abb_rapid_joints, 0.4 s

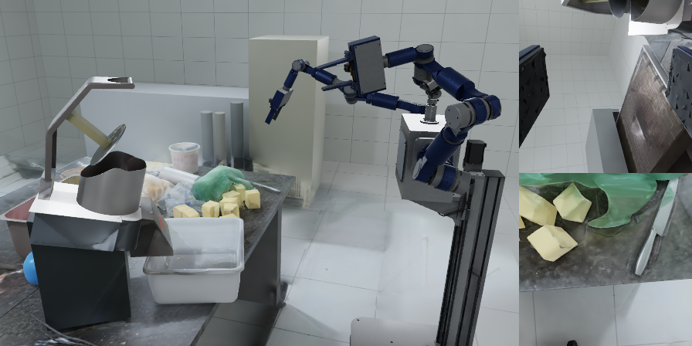R joints 8 77 123 -14 -31 84 -11, 743 -487 443, 42 -7 -90, -17 -99 0, 86. L joints -105 50 36 -113 -99 81 17, 440 412 788, 93 26 -24, -21 -14 -97, 57. Torso joints 681. Base. Head 13 37. Camera 376 1781 985, 17 -92 -34, -98 -19 0
T_ROB_R: MoveAbsJ [8.1,76.6,122.6,-13.9,-31.1,84.2,-11.3], vmax, fine, tool0;
T_ROB_R: g_MoveTo 86.0;
T_ROB_L: MoveAbsJ [-105.0,50.0,36.3,-112.8,-98.7,81.0,17.2], vmax, fine, tool0;
T_ROB_L: g_MoveTo 56.9;
Set_torso [681.3];
Set_base [0.0,0.0,0.0];
Set_head [12.8,36.9];

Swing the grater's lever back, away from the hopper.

T_ROB_L: g_MoveTo 56.0;
Set_base [19.2,5.1,-0.2];
